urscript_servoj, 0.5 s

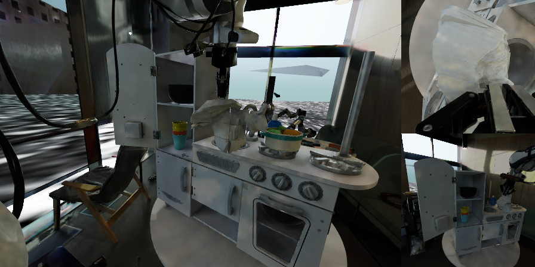R joints 1 -17 -13 -113 5 110 56, 526 -95 630, 25 10 -96, 90 33 27, 11. Camera 20 -301 660, 85 47 -24, 49 -87 3
servoj([0.0188, -0.2917, -0.2237, -1.9638, 0.0852, 1.9236, 0.9786])
rq_move(224)

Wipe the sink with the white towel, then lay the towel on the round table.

servoj([0.0127, -0.3136, -0.2120, -1.9894, 0.0667, 1.9173, 1.0227])
rq_move(255)
